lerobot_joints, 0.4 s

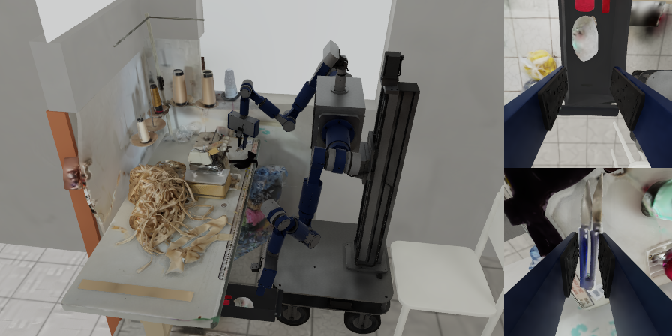R joints -63 92 86 -104 -6 128 -68, 431 -277 57, 7 -7 -99, 93 -36 9, 18. L joints -96 -86 43 -132 -10 130 40, 226 588 28, 21 0 -98, 1 -100 0, 43. Camera 113 1616 1232, 12 -82 -56, -99 -14 0
{"right_j1.pos": -62.6, "right_j2.pos": 92.3, "right_j3.pos": 86.0, "right_j4.pos": -104.3, "right_j5.pos": -5.9, "right_j6.pos": 127.7, "right_j7.pos": -67.9, "right_grip.pos": 21, "left_j1.pos": -95.8, "left_j2.pos": -85.8, "left_j3.pos": 43.2, "left_j4.pos": -132.1, "left_j5.pos": -9.7, "left_j6.pos": 130.5, "left_j7.pos": 39.7, "left_grip.pos": 50}

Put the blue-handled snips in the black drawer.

{"right_j1.pos": -76.3, "right_j2.pos": 94.1, "right_j3.pos": 65.9, "right_j4.pos": -126.3, "right_j5.pos": -18.0, "right_j6.pos": 119.6, "right_j7.pos": -58.1, "right_grip.pos": 0, "left_j1.pos": -95.8, "left_j2.pos": -85.8, "left_j3.pos": 43.2, "left_j4.pos": -132.1, "left_j5.pos": -9.8, "left_j6.pos": 130.5, "left_j7.pos": 39.8, "left_grip.pos": 49}
